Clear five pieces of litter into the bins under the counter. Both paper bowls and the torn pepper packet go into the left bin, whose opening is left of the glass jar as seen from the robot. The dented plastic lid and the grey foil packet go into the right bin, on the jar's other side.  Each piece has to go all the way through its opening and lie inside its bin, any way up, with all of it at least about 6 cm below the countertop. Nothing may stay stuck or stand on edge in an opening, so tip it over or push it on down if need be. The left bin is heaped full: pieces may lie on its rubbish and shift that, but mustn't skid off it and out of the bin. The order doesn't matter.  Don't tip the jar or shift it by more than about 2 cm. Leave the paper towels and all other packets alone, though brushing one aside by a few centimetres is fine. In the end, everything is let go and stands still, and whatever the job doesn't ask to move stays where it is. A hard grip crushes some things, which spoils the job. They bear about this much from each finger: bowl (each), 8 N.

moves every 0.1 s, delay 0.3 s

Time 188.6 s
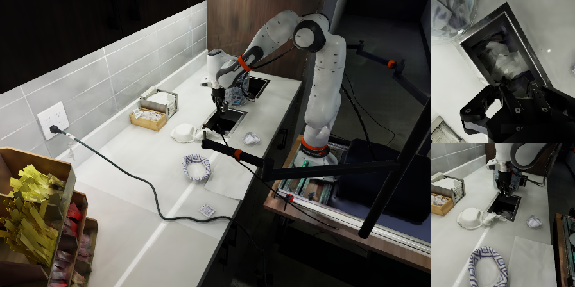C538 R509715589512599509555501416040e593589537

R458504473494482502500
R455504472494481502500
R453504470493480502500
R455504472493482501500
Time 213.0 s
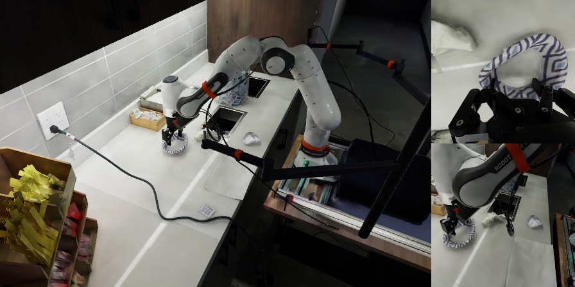C538 R452730544499600504443503418080e558610529

R511508535496498499500
R514507535496498499500
R517507536495498499500
R518506535495498500500
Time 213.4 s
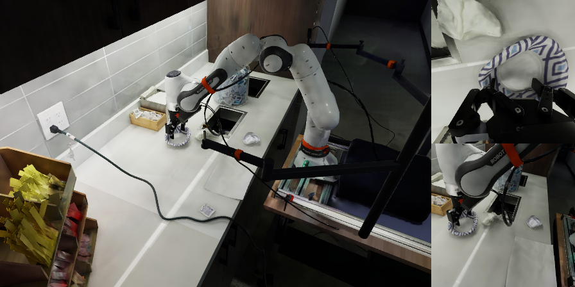C538 R454731558500600504443503418080e559610534

R519505535495499500500
R519504535496499500500
R518503534496498501500
R518502534496498501500
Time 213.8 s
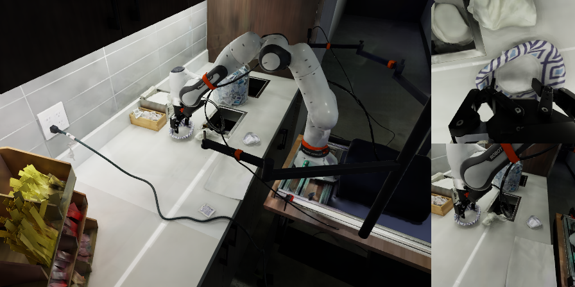C538 R459732571501600504443503418080e560610539

R518502535496498501500
R517502533496499502500
R520503532496499502500
R522503531496498502500
